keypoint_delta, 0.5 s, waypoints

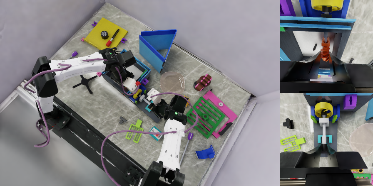R 76 814 130, -53 72 45, 64 0 76, 22. L -104 809 286, 20 97 -15, -64 1 -77, 30. Camera 883, 0 97 25, 100 0 0

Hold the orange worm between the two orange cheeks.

R500500500510500512490500488 L497502504527491492511492470
